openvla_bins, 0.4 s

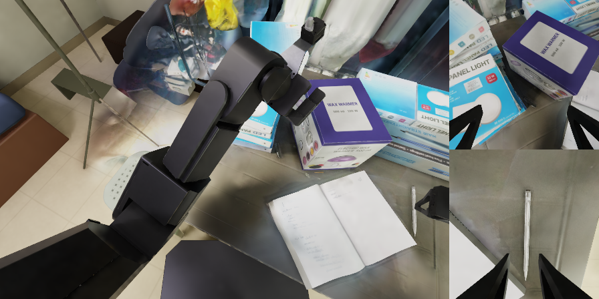R 497 147 489, 10 29 95, 92 33 -20, 33. L 133 -115 411, 55 -3 83, 62 68 -39, 99. Base. Camera 555, -2 -49 -87

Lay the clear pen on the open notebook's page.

131 129 137 123 128 131 86 128 128 128 128 128 128 253 128 128 128
